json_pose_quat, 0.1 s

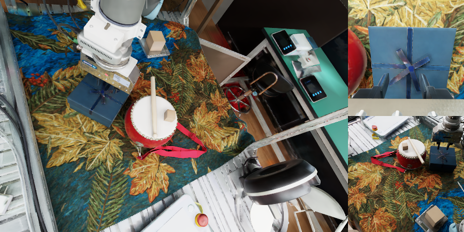R 467 -173 127, 0 0 -100, -70 -71 0, 44. Camera 772 -317 668, -24 50 -83, 38 84 40
{"arm": {"position": [0.467, -0.173, 0.127], "rotation": [0.001, -0.926, 0.378, -0.001], "gripper": 0.044}}

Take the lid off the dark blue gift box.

{"arm": {"position": [0.457, -0.178, 0.122], "rotation": [0.000, -0.922, 0.386, 0.003]}}
